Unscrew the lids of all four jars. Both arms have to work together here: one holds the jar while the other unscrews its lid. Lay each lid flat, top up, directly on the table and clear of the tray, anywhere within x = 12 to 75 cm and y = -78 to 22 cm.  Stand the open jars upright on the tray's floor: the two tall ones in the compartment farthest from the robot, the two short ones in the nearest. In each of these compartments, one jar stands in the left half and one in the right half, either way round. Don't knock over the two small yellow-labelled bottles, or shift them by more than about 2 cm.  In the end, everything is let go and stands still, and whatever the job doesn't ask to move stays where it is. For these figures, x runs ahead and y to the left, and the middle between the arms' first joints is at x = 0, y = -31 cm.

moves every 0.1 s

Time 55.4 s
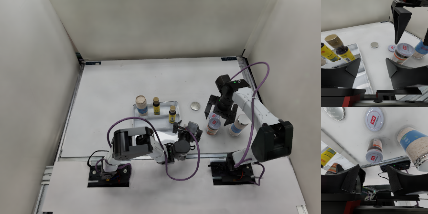C559 R568708352498600507593504462086 L534711351535502594594501465085

R501513500497500499500
R500514502497500499500
R500512503498499499500
R500512503498499499500
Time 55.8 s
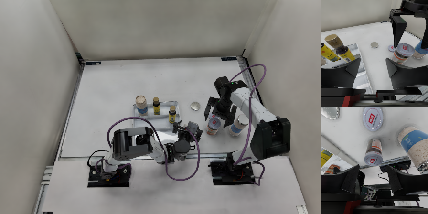C559 R568712352499600503593502462086 L534711351535502594594501465085

R500512502497500499500
R500511502
R500511503
R500509502
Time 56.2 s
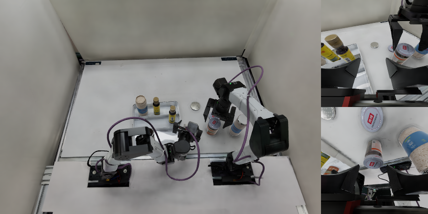C559 R568715352499600501593501462086 L534711351535502594594501465085

R500506502
R500504502
R500503502
R500502502
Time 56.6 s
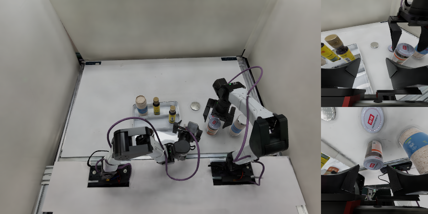C559 R568716352499600501593501462086 L534711351535502594594501465085

R501502501
hold
hold
hold
hold
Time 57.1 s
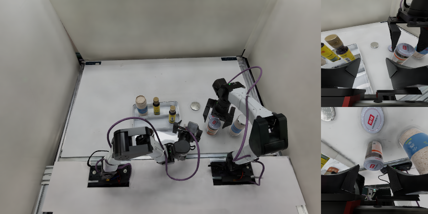C559 R568716352499600501593501462086 L534711351535502594594501465085

R500500500500500499460
R500500500499500499460
R500500500500500499460
R500500501500500500460
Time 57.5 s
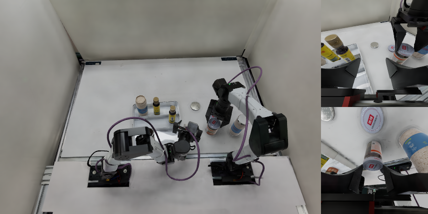C559 R568716352500600501593501462062 L534711351535502594594501465085

R500500501500500500460
R500500500500500500460
R500493500 L504500498
R500487500 L508500496
R501474501 L515500496
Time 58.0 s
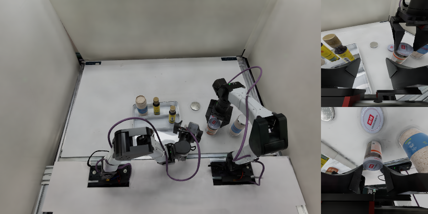C559 R568716352500600500593500462062 L536711351535501594594501465085

R501462502 L520499499
R502458509501505500490 L517499503
R503461513502509500490 L513500505
R500471516500516499490 L505502505500498503500
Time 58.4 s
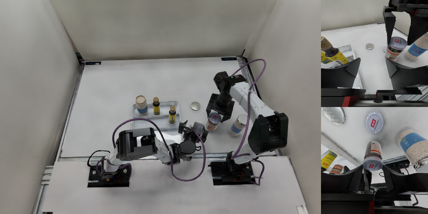C559 R568708356500600502591501459062 L542710351536500593593499464085

R497478517499521499490 L501502504500498503500
R488483518500525500490 L498503504500498503500
R482486519501527501490 L497503503500498503500
R476488517501529501490 L497503503500498503500
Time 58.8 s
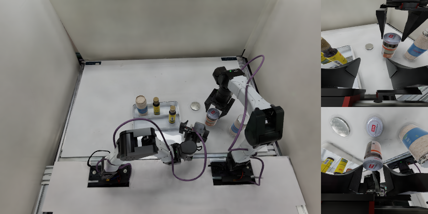C559 R565707362501600499580499440062 L543710351536500593593499464085

R471489515501529502490 L497502504500498503500
R467490512501529502490 L498502503
R466490509501530503490 L499501503
R467490508502528503490
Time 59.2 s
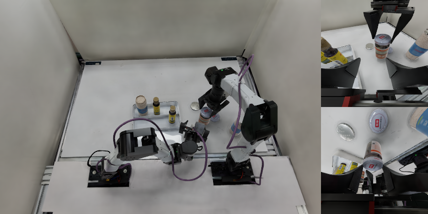C559 R557708364502600497563497423062 L542711351535501594594500465085

R468490507502526504490
R474489507503521504490 L501502506
R478488507503517504490 L504504511
R484487506503512504490 L508506521
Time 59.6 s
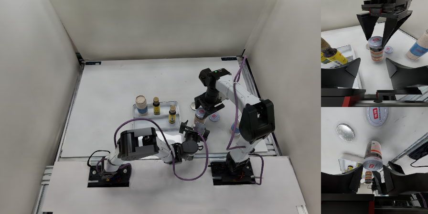C559 R551710364502600496548495413062 L543712352534501594594501466085

R487486505503508504490 L509506527
R490485505503505504490 L509503524
R491485504504503504490 L510501520
R491485504504501504490 L511499515500504499500
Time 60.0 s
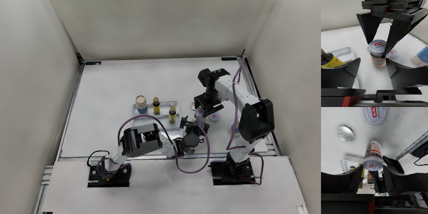C559 R551710364502600495544495410062 L544713360531501595595501469085

R491485504504501504490 L512499513500504499500
R492485503503500504490 L509500510500504500500
R495488502502500504490 L508500509500503500500
R498492499 L507500508500503500500
